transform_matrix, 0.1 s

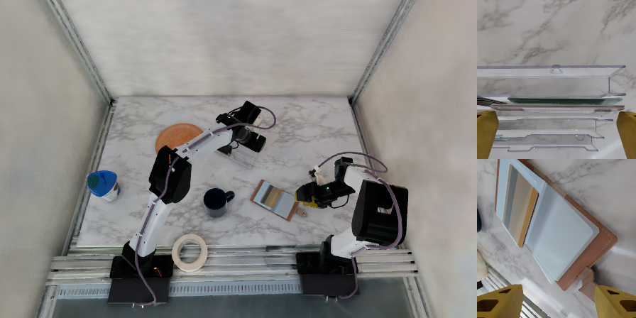R 209 -240 55, 3 66 -75, -1 -75 -66, 50. L 448 -58 105, 42 -28 -87, -54 -84 1, 85. Camera -160 16 970, 51 -3 -86, -2 -100 2
right matrix: 0.999 -0.014 0.029 0.209 -0.029 -0.753 0.657 -0.240 0.013 -0.657 -0.753 0.055; gripper: 0.050
left matrix: 0.734 -0.536 0.418 0.448 -0.459 -0.844 -0.277 -0.058 0.501 0.011 -0.865 0.105; gripper: 0.085

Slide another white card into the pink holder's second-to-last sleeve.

right matrix: 1.000 -0.015 0.028 0.209 -0.029 -0.752 0.659 -0.240 0.011 -0.659 -0.752 0.055
left matrix: 0.754 -0.535 0.381 0.448 -0.472 -0.845 -0.253 -0.058 0.457 0.011 -0.890 0.098; gripper: 0.082
